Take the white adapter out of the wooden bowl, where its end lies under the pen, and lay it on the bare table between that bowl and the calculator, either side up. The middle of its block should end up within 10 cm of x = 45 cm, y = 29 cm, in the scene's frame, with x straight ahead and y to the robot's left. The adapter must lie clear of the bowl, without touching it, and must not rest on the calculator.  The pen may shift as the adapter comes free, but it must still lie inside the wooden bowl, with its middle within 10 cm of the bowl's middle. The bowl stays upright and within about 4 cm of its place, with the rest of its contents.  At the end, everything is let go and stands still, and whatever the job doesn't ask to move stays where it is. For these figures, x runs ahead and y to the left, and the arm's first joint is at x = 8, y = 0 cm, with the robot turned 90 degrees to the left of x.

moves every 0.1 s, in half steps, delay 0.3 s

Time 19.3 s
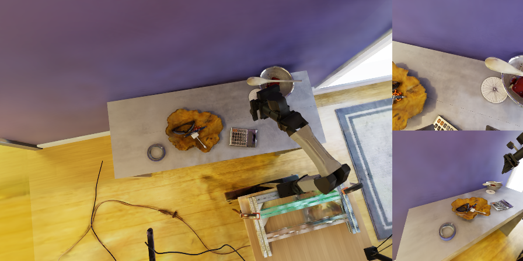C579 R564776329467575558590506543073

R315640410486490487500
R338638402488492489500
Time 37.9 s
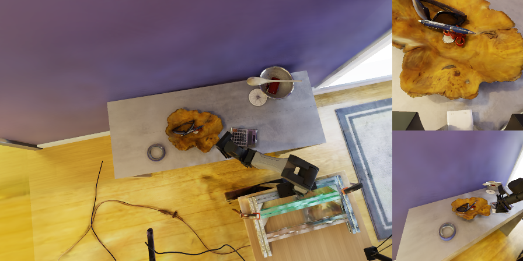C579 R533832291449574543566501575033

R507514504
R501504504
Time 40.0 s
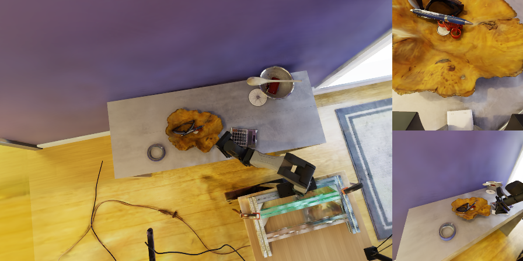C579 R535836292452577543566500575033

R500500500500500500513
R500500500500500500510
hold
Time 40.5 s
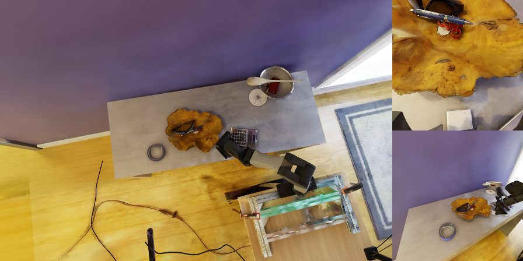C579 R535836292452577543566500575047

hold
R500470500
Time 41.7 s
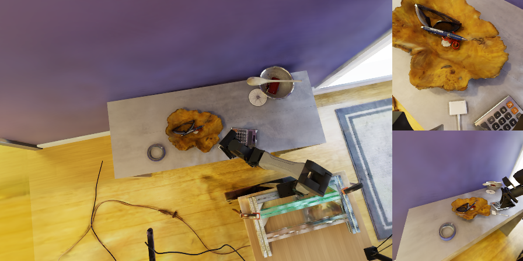C579 R538819290452577542566500575046

R505492496
R505496496
R507504496
R509508495
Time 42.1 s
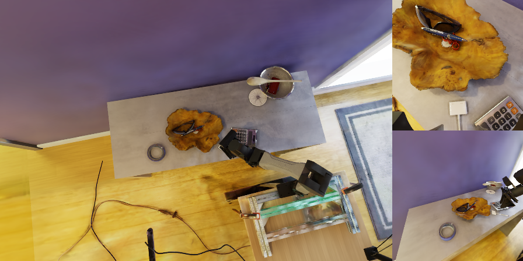C579 R538818290452576543566500575046

R505508496
hold
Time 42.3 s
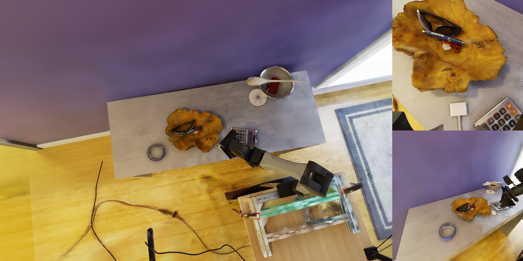C579 R538817290451576543566500575046

hold
hold
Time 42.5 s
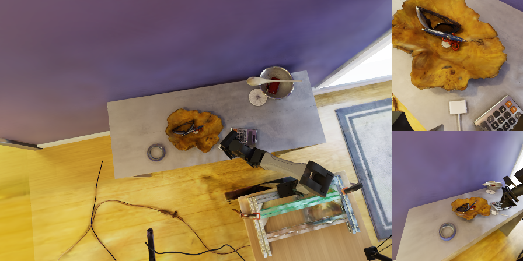C579 R539818290452576543566500575046

hold
hold
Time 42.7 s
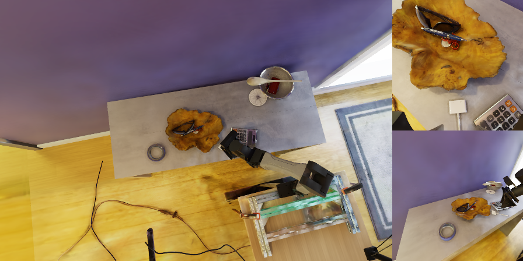C579 R539818290452576543567500575046

hold
hold
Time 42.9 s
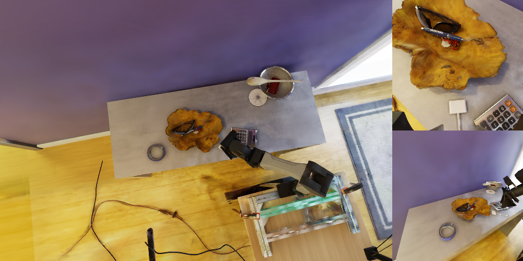C579 R539818289452576543567500575046

hold
hold
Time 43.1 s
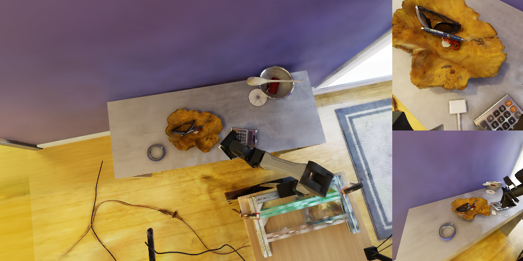C579 R539818289452576543567500575046

hold
hold
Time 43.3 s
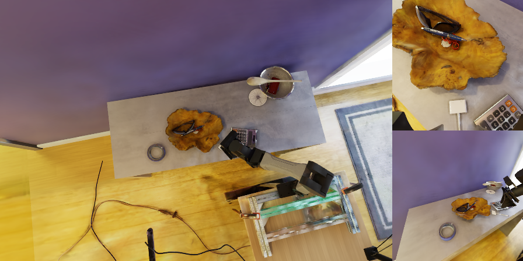C579 R539818289452576543567500575046

hold
hold
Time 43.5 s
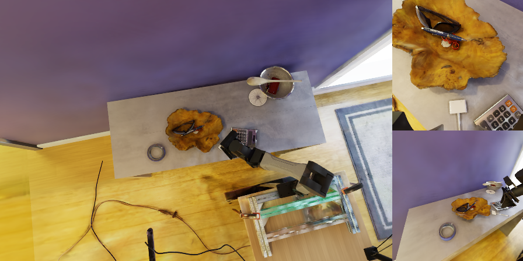C579 R539818289452576543566500575046

done
